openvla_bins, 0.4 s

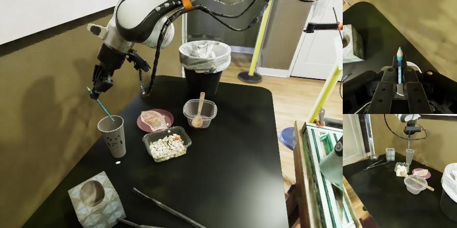R -249 -62 641, -50 81 32, -47 -56 68, 6. Camera 654, -4 -79 -61

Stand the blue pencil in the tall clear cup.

128 125 140 124 133 134 0
